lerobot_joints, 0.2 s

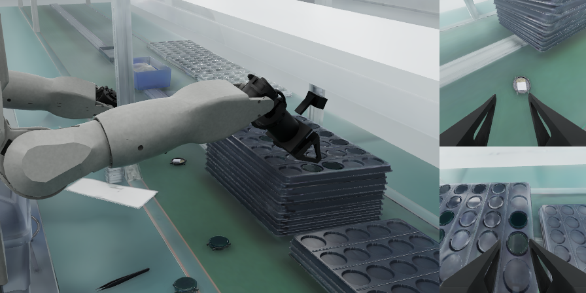R joints -16 -18 9 84 -27 -53 -6, 726 -268 181, 70 9 -71, 6 -100 -7, 51. L joints -8 24 -9 -89 5 21 24, 554 239 44, 70 -39 -60, -53 -85 -5, 58. Camera 106 -1238 635, 36 86 -36, 92 -39 0
{"right_j1.pos": -16.4, "right_j2.pos": -17.5, "right_j3.pos": 9.2, "right_j4.pos": 83.7, "right_j5.pos": -27.3, "right_j6.pos": -52.5, "right_j7.pos": -6.0, "right_grip.pos": 56, "left_j1.pos": -7.5, "left_j2.pos": 23.9, "left_j3.pos": -9.3, "left_j4.pos": -89.0, "left_j5.pos": 5.2, "left_j6.pos": 20.8, "left_j7.pos": 23.8, "left_grip.pos": 65}

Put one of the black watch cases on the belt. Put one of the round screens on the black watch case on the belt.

{"right_j1.pos": -16.7, "right_j2.pos": -17.7, "right_j3.pos": 9.7, "right_j4.pos": 82.7, "right_j5.pos": -27.1, "right_j6.pos": -51.6, "right_j7.pos": -5.7, "right_grip.pos": 56, "left_j1.pos": -3.3, "left_j2.pos": 22.6, "left_j3.pos": -12.1, "left_j4.pos": -85.3, "left_j5.pos": 3.9, "left_j6.pos": 19.8, "left_j7.pos": 24.6, "left_grip.pos": 65}
